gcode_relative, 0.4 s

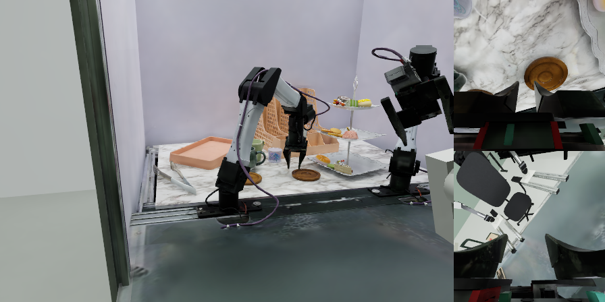R -282 -91 297, -76 56 -34, 65 61 -45, 88. L 232 -11 41, 19 -12 -98, -48 -88 2, 35. Camera -875 492 478, 93 -19 -30, -20 -98 0

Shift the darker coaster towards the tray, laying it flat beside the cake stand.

T2 G91 G1 X0.1 Y-0.2 Z0.5 A0.0 B-0.1 C0.0 S35.1
